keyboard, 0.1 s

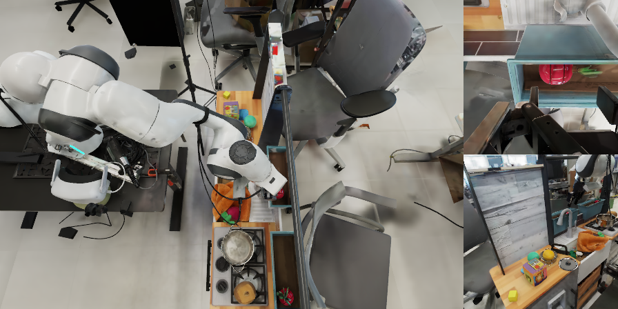R 159 878 252, 39 92 0, 0 0 100, 66. Camera 1096, 0 92 40, 100 0 0

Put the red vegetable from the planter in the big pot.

> d4 f7 s1
